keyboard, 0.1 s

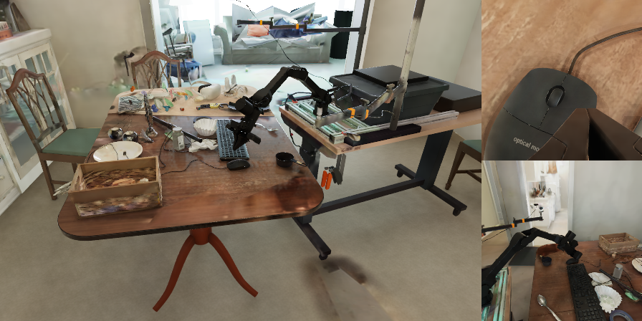R -25 674 1258, -47 77 -42, -65 1 76, 0. Camera 758, 0 51 86, 100 0 0

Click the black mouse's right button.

> a2 f4 s4
